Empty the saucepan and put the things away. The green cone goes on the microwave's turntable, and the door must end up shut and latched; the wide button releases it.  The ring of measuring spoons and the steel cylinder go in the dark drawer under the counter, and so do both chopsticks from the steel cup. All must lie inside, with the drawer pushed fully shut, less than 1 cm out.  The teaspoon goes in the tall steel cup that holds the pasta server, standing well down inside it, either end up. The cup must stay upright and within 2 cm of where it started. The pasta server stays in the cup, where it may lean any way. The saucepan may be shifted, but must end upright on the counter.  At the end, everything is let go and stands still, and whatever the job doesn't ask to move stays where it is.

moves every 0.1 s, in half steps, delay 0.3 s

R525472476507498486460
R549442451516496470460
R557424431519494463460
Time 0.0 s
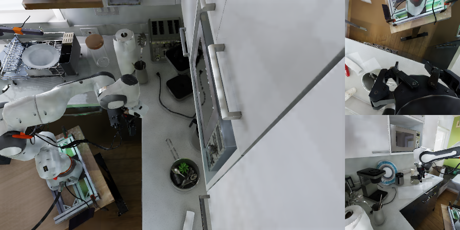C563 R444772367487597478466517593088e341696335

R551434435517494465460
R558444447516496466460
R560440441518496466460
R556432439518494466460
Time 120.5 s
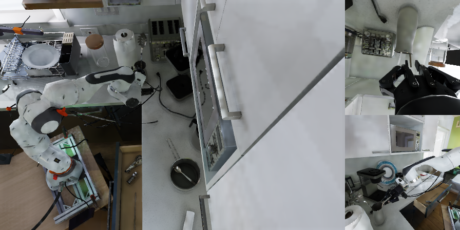C563 R442781481492534594401511488030e363703359

R499502510
R501500504
hold
hold
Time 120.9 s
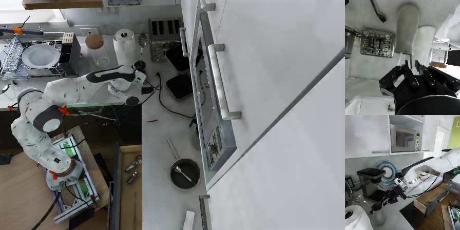C563 R442782484492534594401511488030e363703361

hold
R502498499502500499470
R502498499502500499470
R500500500502500499474
R500500500500500500483
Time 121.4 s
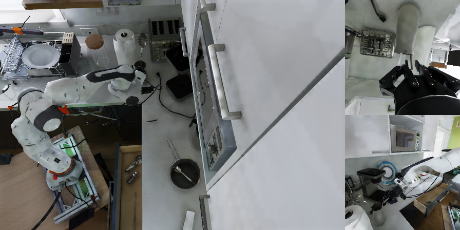C563 R442782484493533594401511488026e364704361

R500500500500500500492
R500500500500500500494
R500500500500500500494
R500500500500500500494
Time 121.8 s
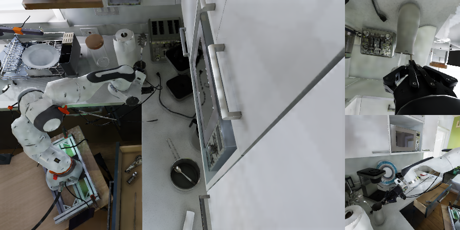C563 R443782484493533594401512488006e363703360

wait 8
R501460490
R500420478
R500394471
R498404472
R499418477
R501412476
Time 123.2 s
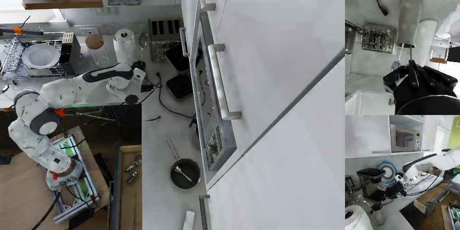C563 R443767480493532594401512489006e360701355

R500408474
R500410474
R500420467490500499494
R500428457480502499494
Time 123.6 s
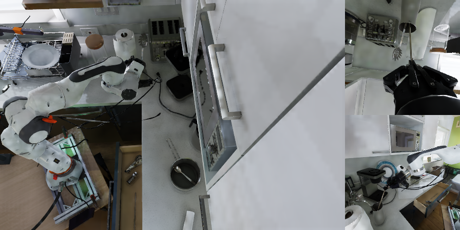C563 R443748475493532594401512489006e355698345

R499448451470504498494
R497466449466504496494
R500490471478502500494
R502498492494502502494
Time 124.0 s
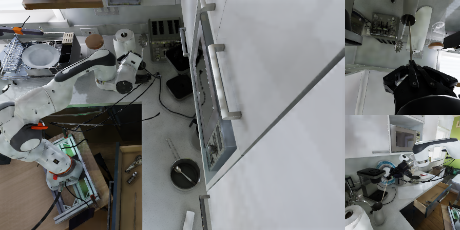C563 R443732467495543590401512489006e351697338

R504508502
R501504502
hold
hold
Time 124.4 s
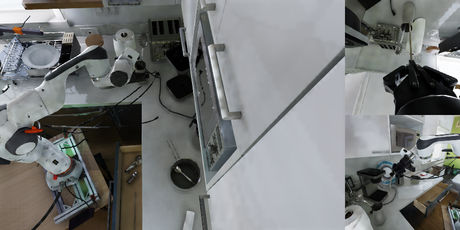C563 R443731463497552585401512489006e349697336

hold
hold
hold
hold
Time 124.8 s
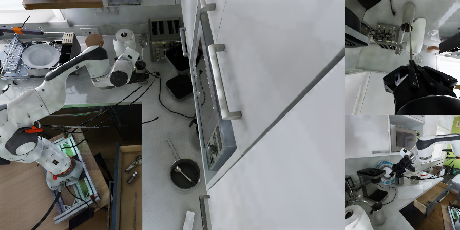C563 R443731463497552586401512489006e349697336

R502504496e500500500
R509516485494502499494e499500498
R517532467489504498494e497500495
R522548450481506496494e493500493
R525560433475508495494e488500489
R529570416471510495494e485500488
R531578402468512495494e482500488
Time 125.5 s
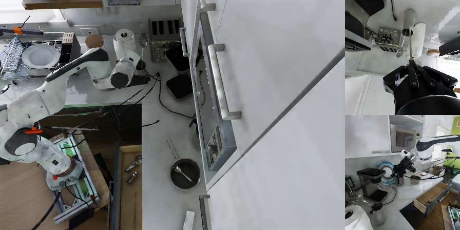C563 R446737457499557582401513490006e348697335

R533586387462512494494e479500490
R532590374460514493494e476500489
R528592361458514494494e473500492
R523590350455516494494e470500491
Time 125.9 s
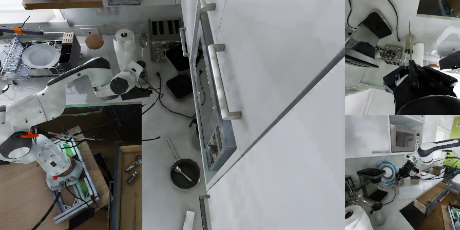C563 R453754437508575566401515495006e345696333

R518586342452516493494e468500495
R510580338450514493494e466502496
R506578331450514493494e464502500
R499570328451514494494e466502503
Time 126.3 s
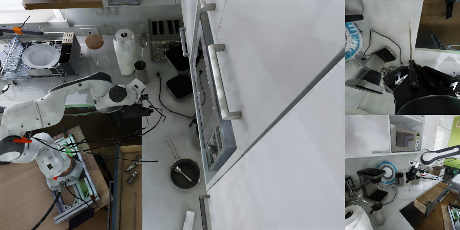C563 R459773406517591538402519500006e339696331

R492562332452514493494e464502507
R485552335452512493494e463504510
R478546344453510495494e466504513
R474538352455510496494e469504515
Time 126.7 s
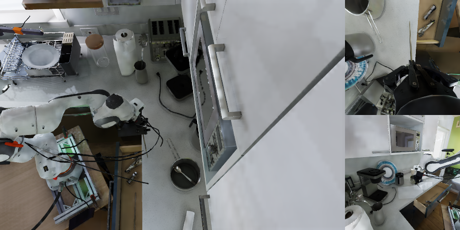C563 R459788369523597502403523501006e333697331

R472532360456508495494e472504519
R469526374459506496494e472504519
R467520388465504497494e474506519
R469514403467504498494e479504519
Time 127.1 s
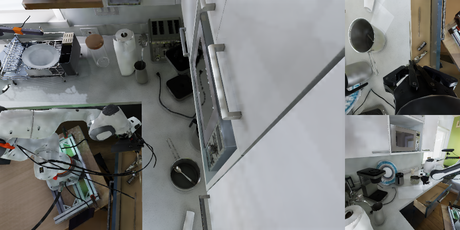C563 R453797338524592469403525499006e327698334

R473510415473502499494e482504519
R475508430477502498494e485504517
R480504444482502498494e488504515
R485502462484500498494e493502512
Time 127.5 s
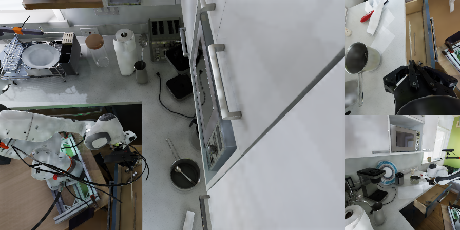C563 R446801317523582448403525495006e322699337

R493502478490500499494e497502507
R498498489e501500504
R502496496
R502496496
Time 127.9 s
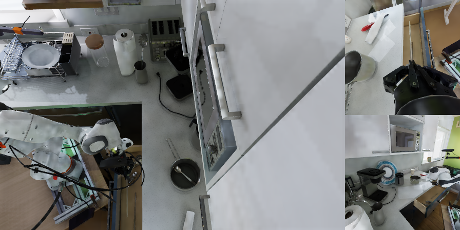C563 R442802309523577440403524493006e320699339

R502498496
R502498496
hold
hold
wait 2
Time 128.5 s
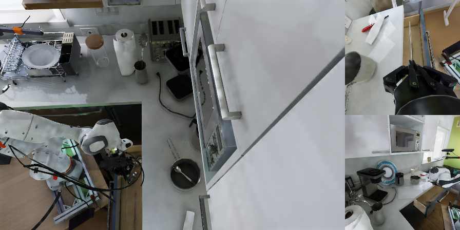C563 R443802308524576440403525493006e321699340

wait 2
R501528490
R500556481
R502576477
R505570482
R506566487
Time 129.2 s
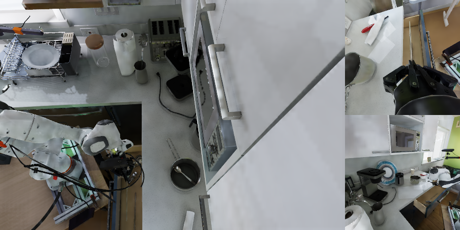C563 R443807306523576439403524494006e325698340

R502570489
R502570492
R504568495
R504568499
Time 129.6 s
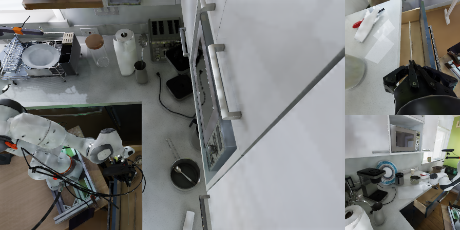C563 R443822303523576439403524494006e338697339

R504570499
R504570499
R503568501
R502568499
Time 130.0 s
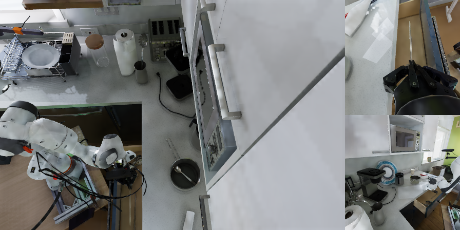C563 R443837302523576439403524494006e354698337

R503568498
R503564498
R504540499
R504528499
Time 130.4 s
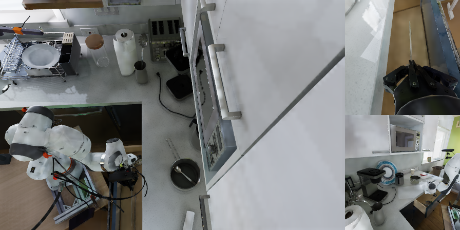C563 R443851303523576439403524493006e369701333

R502526499
R497534499
R502528499
R504518499
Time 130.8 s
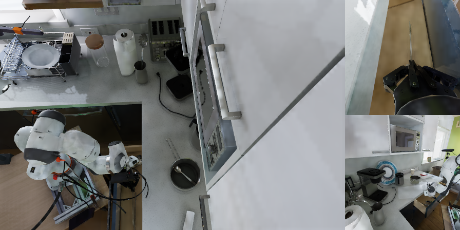C563 R443860302523576440403524493006e378705331

R502514499
R500514500
R500512500
R500514500
